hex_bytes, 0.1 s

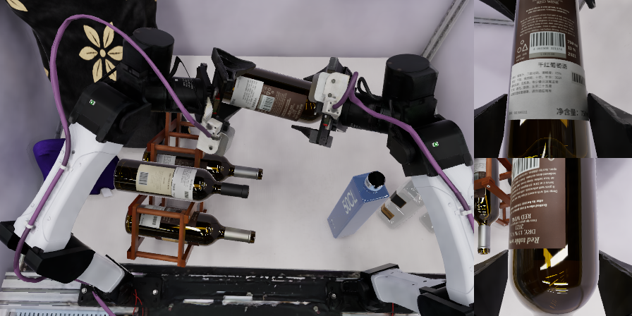R 109 574 403, -86 29 42, 24 -49 84, 84. L 0 538 414, 93 34 16, -27 90 -35, 74. Camera 981, -2 89 45, 100 2 0

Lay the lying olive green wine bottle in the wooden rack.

8008008008008008000D08008008008008008009B9
